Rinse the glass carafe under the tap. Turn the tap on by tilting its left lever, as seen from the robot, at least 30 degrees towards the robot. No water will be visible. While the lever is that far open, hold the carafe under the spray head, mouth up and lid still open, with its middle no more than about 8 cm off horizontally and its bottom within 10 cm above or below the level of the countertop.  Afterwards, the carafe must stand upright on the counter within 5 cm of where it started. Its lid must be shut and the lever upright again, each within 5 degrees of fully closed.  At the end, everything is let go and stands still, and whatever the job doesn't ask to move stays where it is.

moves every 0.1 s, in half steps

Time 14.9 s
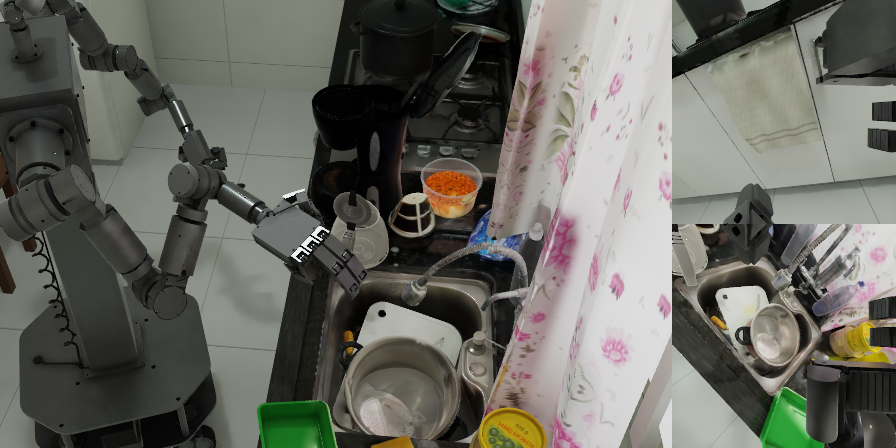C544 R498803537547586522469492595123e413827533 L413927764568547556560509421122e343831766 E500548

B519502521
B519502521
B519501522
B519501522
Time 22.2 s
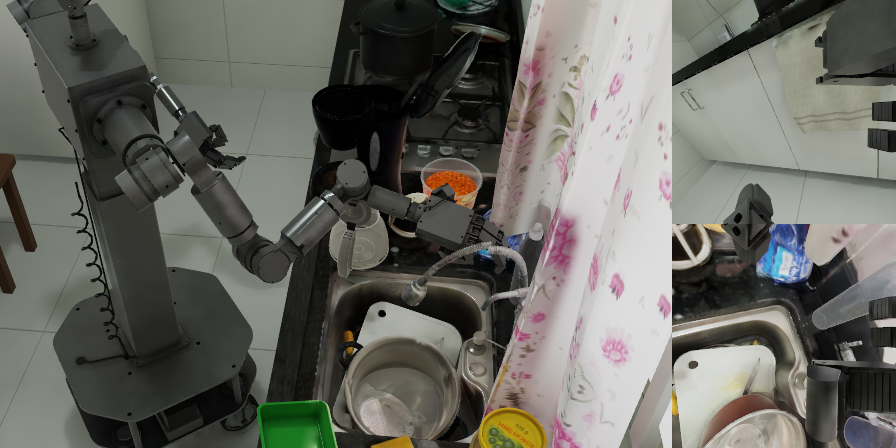C544 R573839585522590537440483578123e463826557 L406927793551547572578509438122e337831778 E460550

R508506497
R510508497
R512508496
R510508497
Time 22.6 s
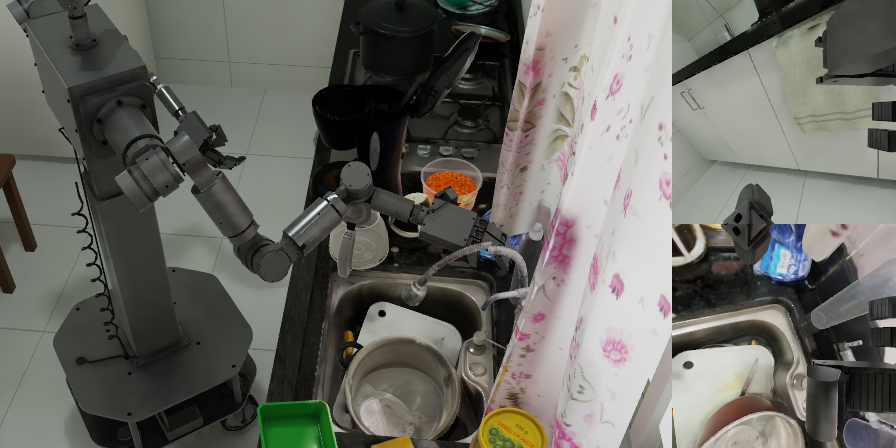C544 R575841585522590537440483578123e464826558 L406927793551547572578509438122e337831778 E460550

R508506497
R508506497
R508506499
R508506499
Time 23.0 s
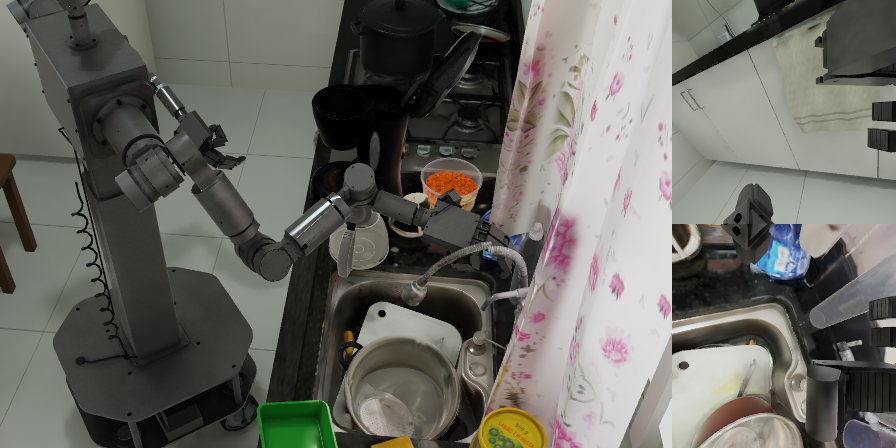C544 R577842584522590537440483578123e464825558 L406927793551547572578509438122e337831778 E460550

R506504499
R504504497
R504504497
R506504499
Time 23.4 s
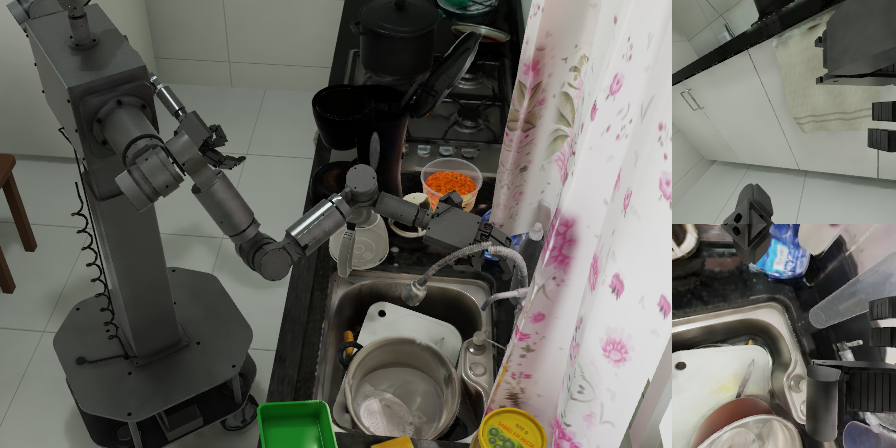C544 R578843584522590537440483578123e465825558 L406927793551547572578509438122e337831778 E460550

R506502499
R504502499
R504504499
R504504497
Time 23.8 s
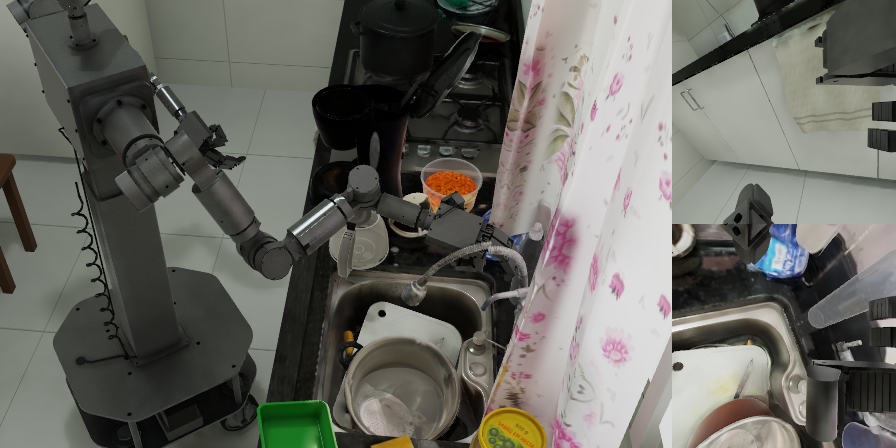C544 R579843584523590537440483578123e465824558 L406927793551547572578509438122e337831778 E460550

R504502497
R504502499
R502504500
R504504499
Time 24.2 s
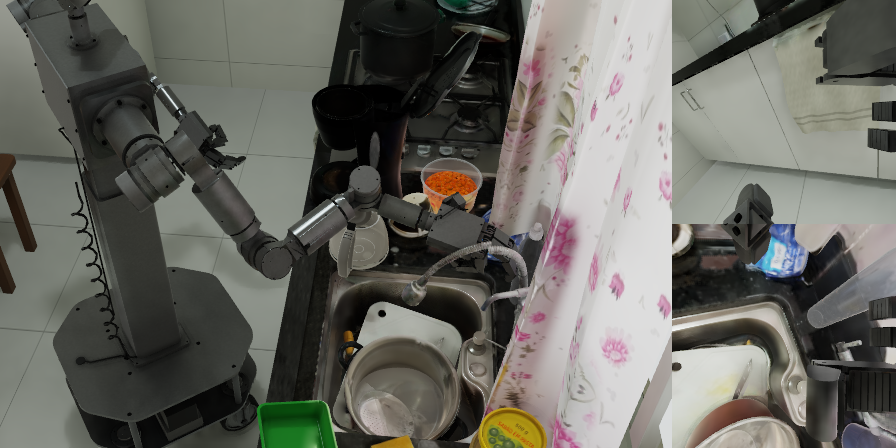C544 R579844583523590537440483578123e465824558 L406927793551547572578509438122e337831778 E460550

R504504499
hold
hold
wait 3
R512504496500500502500
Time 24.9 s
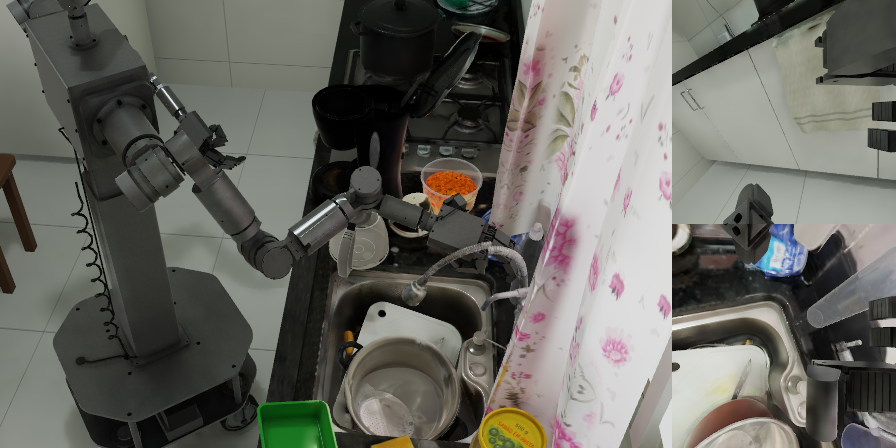C544 R580844583522590537440483578123e466824559 L406927793551547572578509438122e337831778 E460550

R523508494
R527508494
R525508492
R525508492
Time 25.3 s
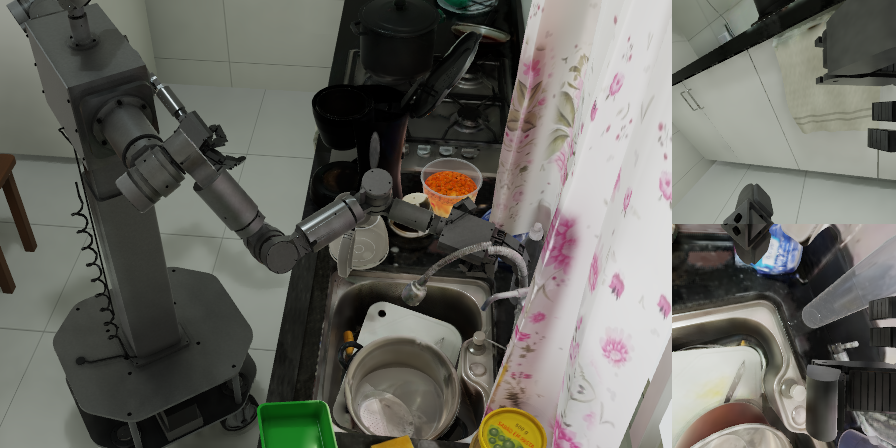C544 R585846582522590537440482578123e469821560 L406927793551547572578509438122e337831778 E460550

R525508494
R525506494
R525506494
R521514495
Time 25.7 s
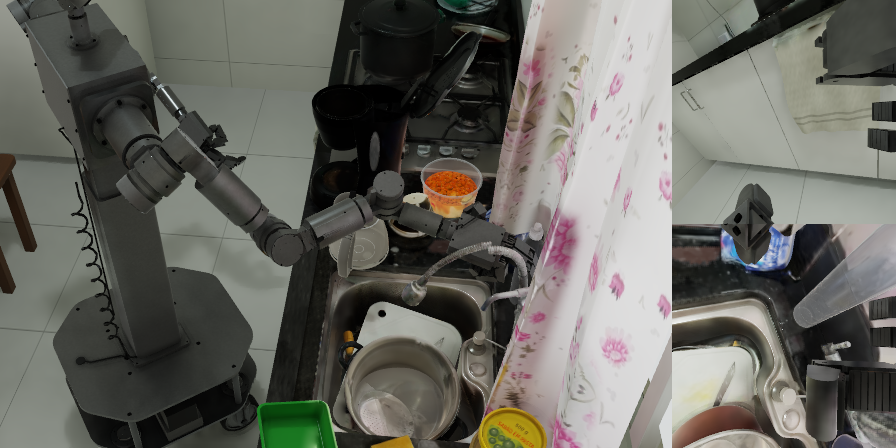C544 R591848580522590537441482579123e472817562 L406927793551547572578509438122e337831778 E460550

R517520495
R516520496500500502500
R510522497
R504526497
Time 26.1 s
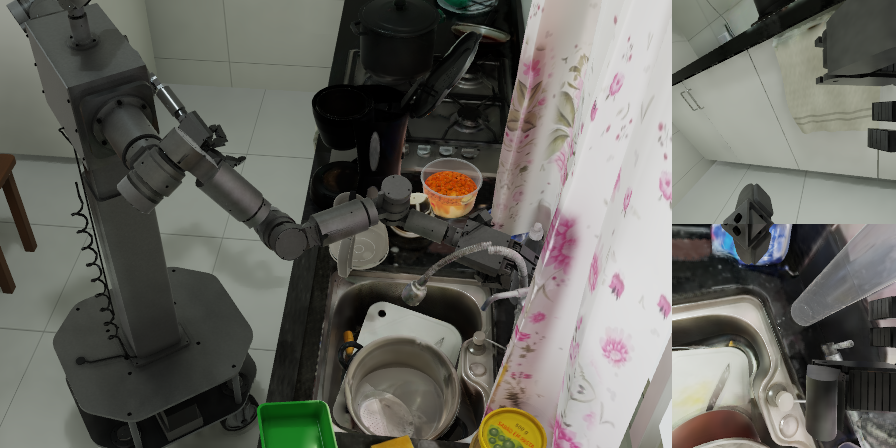C544 R593852579522590537441482579123e473815564 L406927793551547572578509438122e337831778 E460550

R500528500
R500528500
R500528498
R500528498
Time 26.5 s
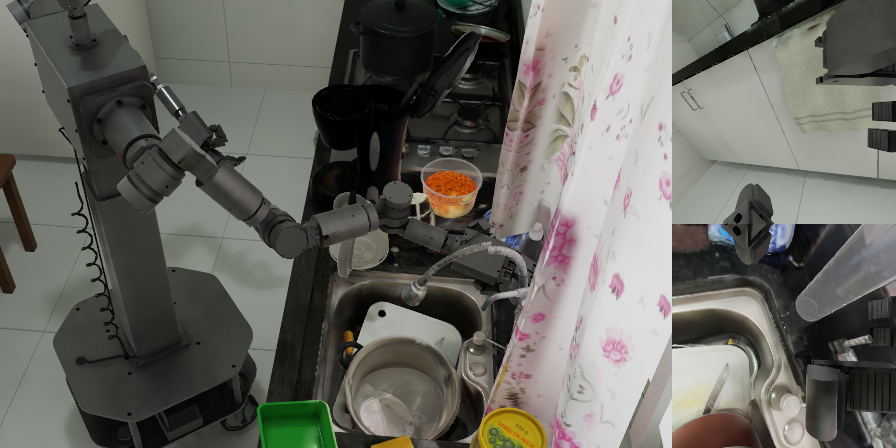C544 R593858578522590537441482579123e473816565 L406927793551547572578509438122e337831778 E460550

R490516500
R478504503
R472504502
R472504502
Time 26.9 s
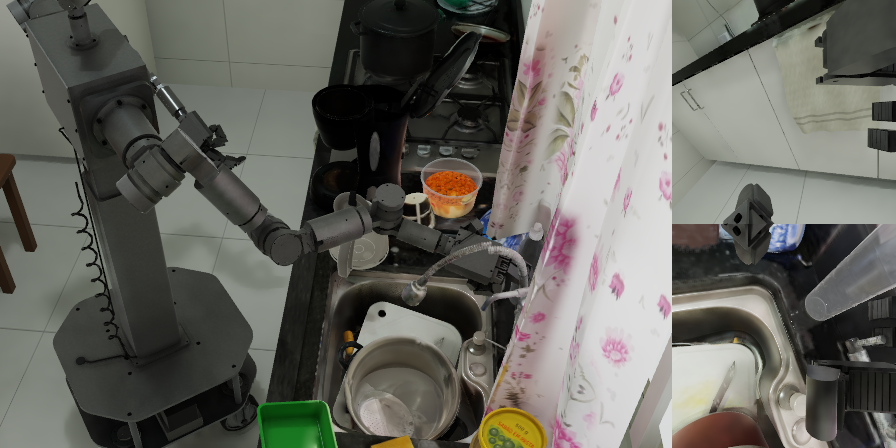C544 R589859580521590537440482578124e470820564 L406927793551547572578509438122e337831778 E460550

R472502502
R472502502
R472496502
R472488504
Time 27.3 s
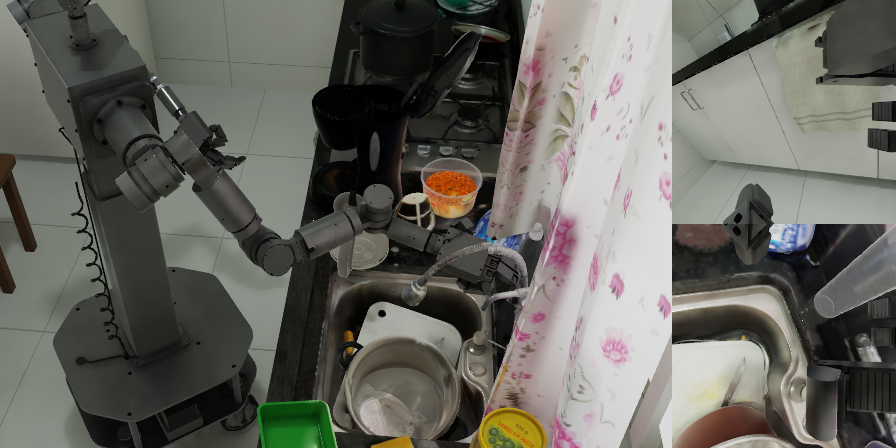C544 R583858581521590537440482578123e465824560 L406927793551547572578509438122e337831778 E460550

R474484504
R476484504
R473474506
R469464509
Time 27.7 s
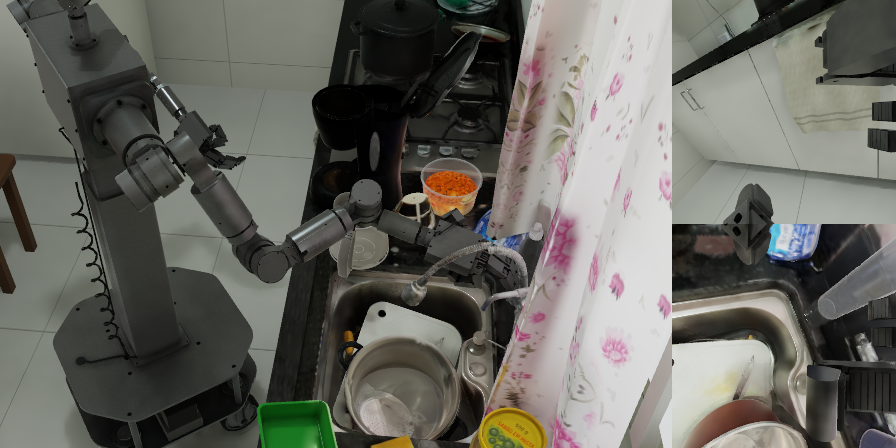C544 R578853582521590537440482578123e462827558 L406927793551547572578509438122e337831778 E460550

R467454511
R467446511
R465442511
R465444511
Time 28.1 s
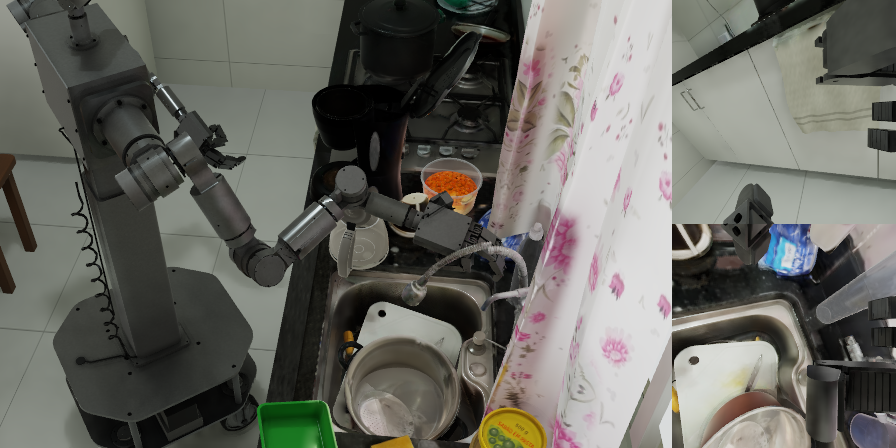C544 R571841584521590537441482578123e461828556 L406927793551547572578509438122e337831778 E460550

R481468507e505494491
R496492503e505494491
hold
hold
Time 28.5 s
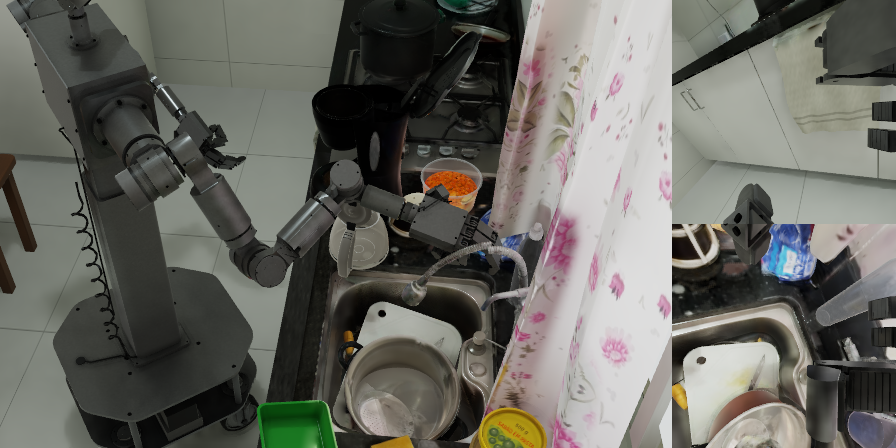C544 R569838584522590537440482578123e462827555 L406927793551547572578509438122e337831778 E460550

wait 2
R490496503502500498493
R479490505503502495493
R475486506505504493505
R477488506505504493500
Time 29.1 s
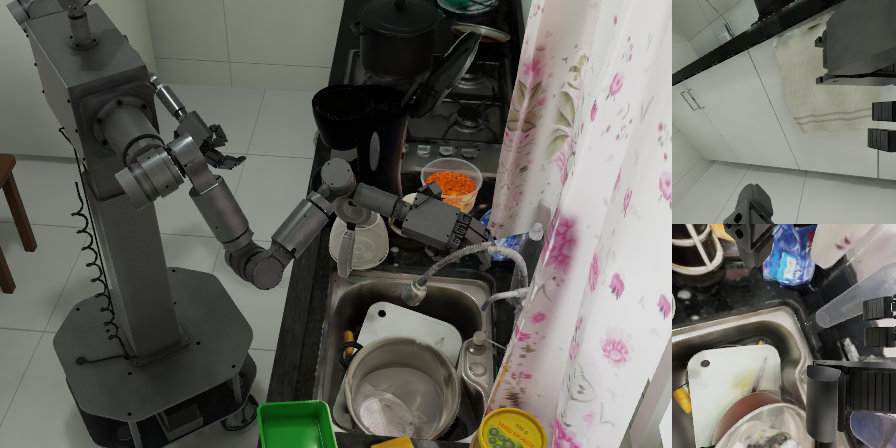C544 R565836585526588539441482579114e459829555 L406927793551547572578509439122e337831778 E460550

R477488506503502493500
R477488506503502493500
R477488506505504493500
R481490505503504493500
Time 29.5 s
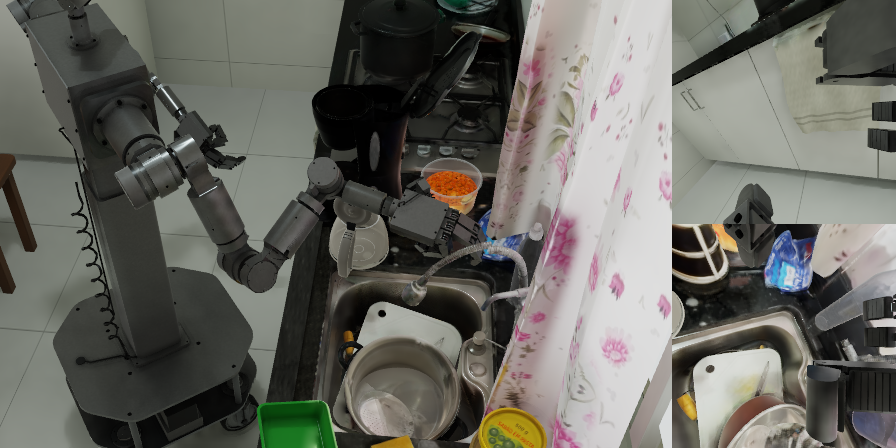C544 R561833586531586541442483580114e456832556 L406927793551547572578509439122e337831778 E460550

R481490505503502493493
R479488505505502493492
R477488506505504493500
R475488508505504493500
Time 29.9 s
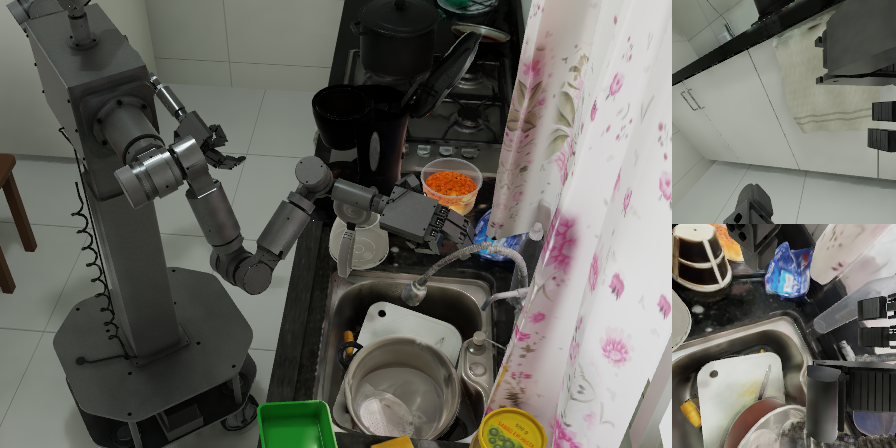C544 R556831588536583543443483580105e452835557 L406927793551547572578509439122e337831778 E460550

R475488506503502493500
R477488506503502493500
R477488506505504493500
R482490505505504495500
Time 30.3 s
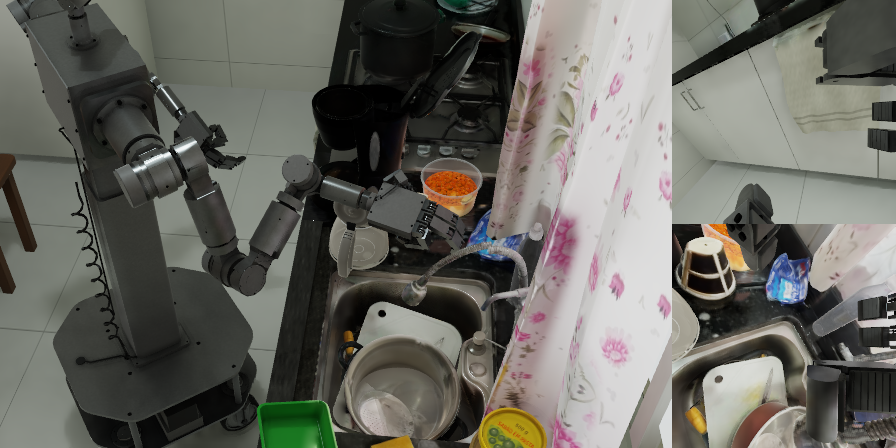C544 R551828589541579545444483581105e449837559 L406927793551547572578509439122e337831778 E460550

R481490505503502495493
R477488508503502493493
R475490508505504493500
R477490506505504493500
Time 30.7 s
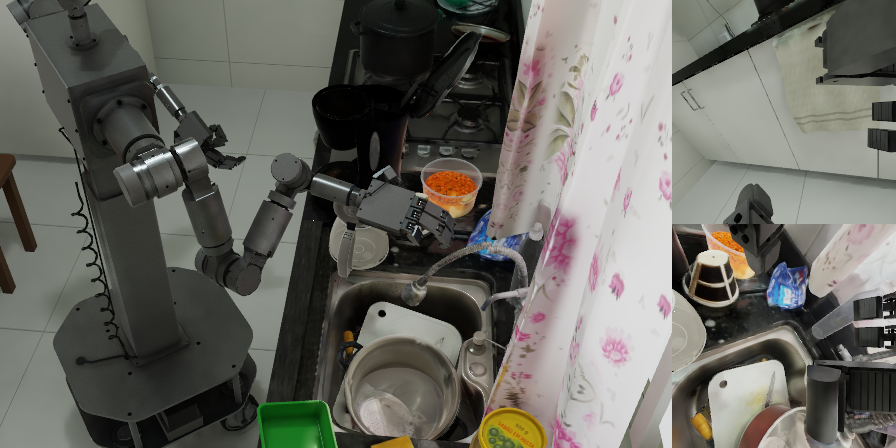C544 R546825590546576546445483582096e446840561 L406927793551547572578509439122e337831778 E460550

R477488506505504493500
R475488506505504493500
R475490506505504493500
R475492508505500491495
